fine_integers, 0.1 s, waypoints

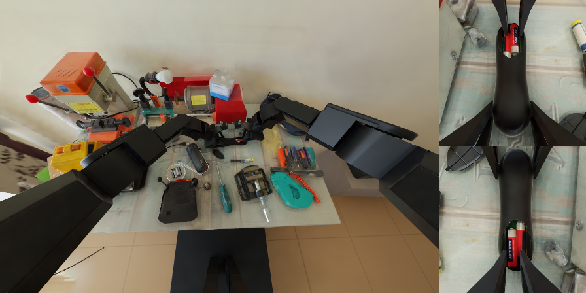R 578 -100 30, -3 39 -92, 100 9 1, 15. L 571 5 13, 7 -70 -71, -100 -8 -1, 42. Base. Camera 216 25 594, 49 -1 -87, 0 -100 1
57766,-10004,3023,-18972,-20870,-3943,1510,57140,522,1326,18489,-17069,7665,4180,0,0,0

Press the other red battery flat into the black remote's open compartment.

57860,-10203,3238,-19045,-20835,-3810,1468,56928,760,922,18615,-16961,7565,3469,-1,0,-3
